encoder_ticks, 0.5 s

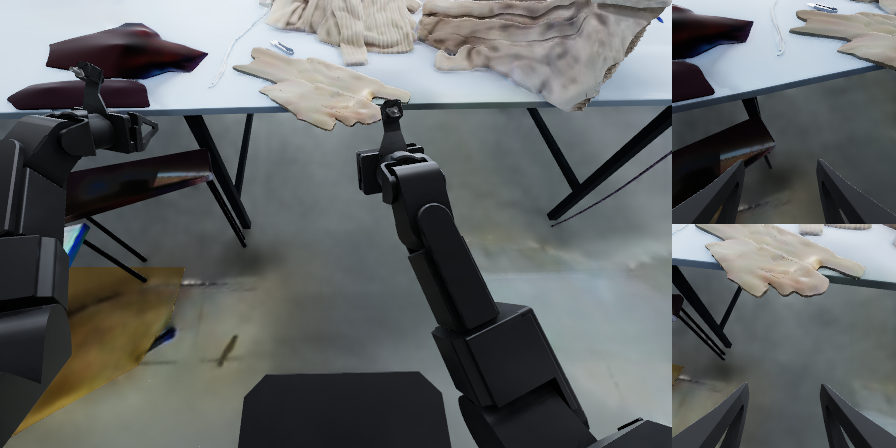R joints -13 -1 22 -98 1 -12 55, 608 -59 92, 81 15 -57, 18 -98 0, 55. L joints 29 -30 5 61 26 -31 -40, 706 410 94, 81 -20 -56, -24 -97 0, 56. Torso joints 60. Base. Camera 220 27 507, 51 -1 -86, -2 -100 0
1900,2032,2300,934,2056,1913,2679,55,2382,1711,2104,2747,2345,1693,1589,56,60,0,0,2048

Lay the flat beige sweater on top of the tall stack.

1900,2031,2300,934,2057,1913,2679,56,2382,1711,2104,2748,2345,1693,1589,56,60,22,10,2031
